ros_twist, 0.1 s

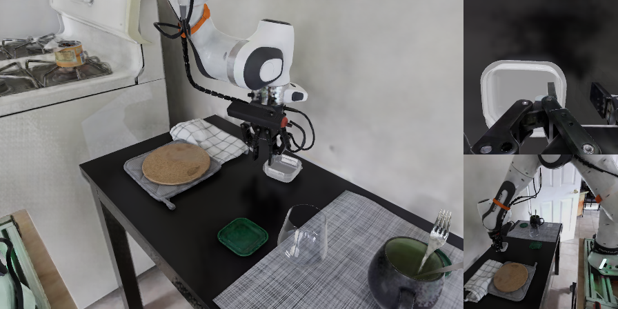R 641 55 39, -2 0 -100, -29 96 0, 40. Camera 98 -432 507, 56 63 -53, 75 -66 1

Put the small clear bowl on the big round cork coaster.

twist: {linear: {x: 0.000, y: 0.000, z: 0.000}, angular: {x: 0.00, y: 0.00, z: 0.00}}
gripper: {position: 0.040}
